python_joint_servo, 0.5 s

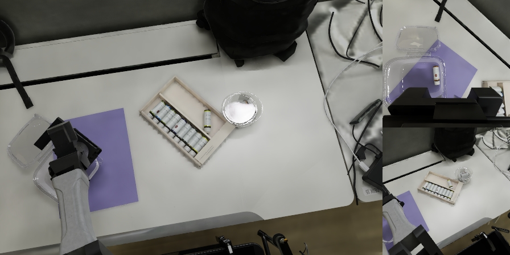R joints 12 127 101 -36 -3 -27, 498 98 113, 45 15 -88, 61 -77 17, 32. Camera 251 -164 1089, 27 -5 -96, -18 -98 0
arm.servo_j([0.218, 2.215, 1.771, -0.634, -0.051, -0.478])
arm.gripper.move(0.032)

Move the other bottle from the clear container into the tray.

arm.servo_j([0.304, 2.266, 1.860, -0.710, -0.011, -0.484])
